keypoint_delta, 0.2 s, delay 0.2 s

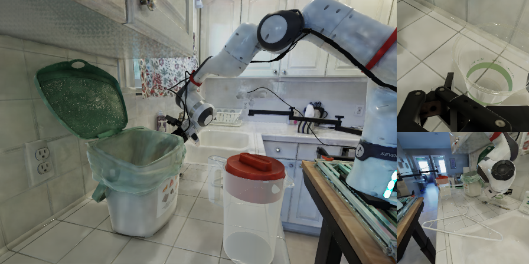R -188 298 801, -74 57 -36, -43 1 91, 89. Camera 370, 0 22 97, 100 -1 0

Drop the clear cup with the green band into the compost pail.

R491508502498504509506502494
